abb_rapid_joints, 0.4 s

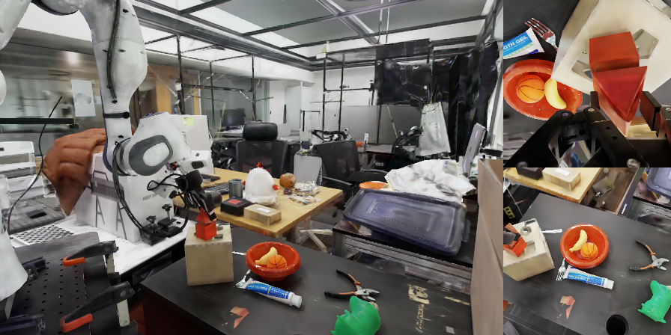R joints 34 31 -13 -147 7 202 11, 494 143 209, 40 2 -92, -7 100 -1, 45. Camera 153 -585 525, 56 80 -21, 82 -58 -2
MoveAbsJ [34.0,31.4,-13.0,-147.3,7.5,201.5,11.4], vmax, fine, tool0;
g_MoveTo 45.4;

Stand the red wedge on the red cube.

MoveAbsJ [34.0,30.1,-13.4,-148.6,6.5,202.0,12.4], vmax, fine, tool0;
g_MoveTo 5.4;
